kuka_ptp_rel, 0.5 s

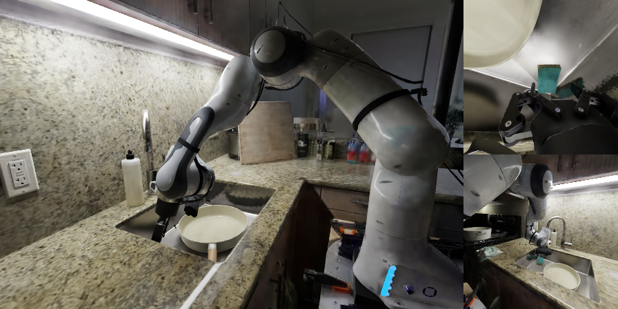R joints -11 44 17 -114 10 170 -38, 643 81 -85, 21 21 -95, -50 86 8, 90. Camera 122 563 384, 43 -87 -23, -90 -44 -1

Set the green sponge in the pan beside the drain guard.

PTP_REL {A1 0.46, A2 4.19, A3 -0.44, A4 2.47, A5 -0.84, A6 1.59, A7 0.11}
GRIP(89.8)
